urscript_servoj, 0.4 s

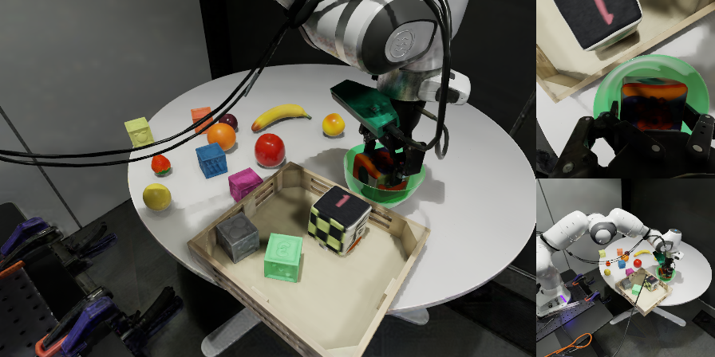R joints -22 58 -3 -67 3 125 7, 698 -302 71, 0 1 -100, 52 86 0, 88. Camera 210 -436 461, 56 50 -66, 64 -77 -2
servoj([-0.3795, 1.0191, -0.0463, -1.1683, 0.0460, 2.1852, 0.1164])
rq_move(1)

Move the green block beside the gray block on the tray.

servoj([-0.3805, 1.0142, -0.0456, -1.1680, 0.0470, 2.1806, 0.1160])
rq_move(0)
